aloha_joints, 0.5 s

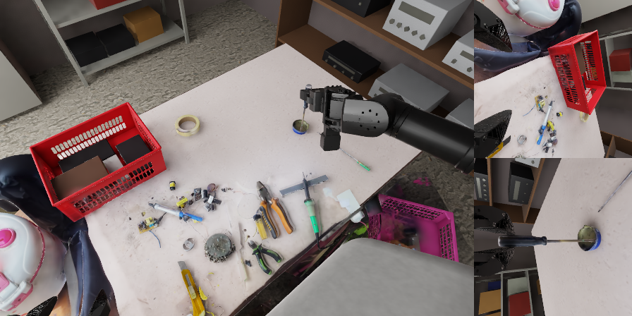R joints -67 -58 71 -82 82 -18 42, 691 -426 189, 80 -24 -54, 29 96 0, 20. L joints 20 9 28 -154 -13 75 -54, 372 330 163, 77 -22 -59, -26 -96 2, 92. Camera 147 61 823, 52 -22 -83, -39 -92 0
[0.355, 0.159, 0.486, -2.691, -0.231, 1.302, -0.950, 1.00, -1.165, -1.014, 1.237, -1.438, 1.431, -0.315, 0.740, 0.21]

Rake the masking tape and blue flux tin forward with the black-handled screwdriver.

[0.355, 0.159, 0.486, -2.691, -0.231, 1.302, -0.950, 1.00, -1.225, -1.033, 1.215, -1.456, 1.268, -0.500, 0.823, 0.00]
